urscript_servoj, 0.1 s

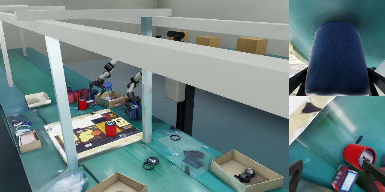R joints -71 49 -86 -69 48 25 -16, 543 -353 160, 48 -1 -87, 65 -66 37, 90. L joints -64 -23 -107 -65 0 85 -73, 347 -45 84, 1 53 -85, -100 8 4, 76. Camera 1289 1517 859, -52 -78 -34, -83 55 0
servoj([-1.2384, 0.8616, -1.4975, -1.2008, 0.8378, 0.4413, -0.2800]) # right
rq_move(0) # right
servoj([-1.1154, -0.4064, -1.8600, -1.1404, -0.0053, 1.4792, -1.2775]) # left
rq_move(39) # left

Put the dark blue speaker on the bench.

servoj([-1.0521, -0.4383, -1.8882, -1.0713, -0.0305, 1.4851, -1.2549]) # left
rq_move(78) # left
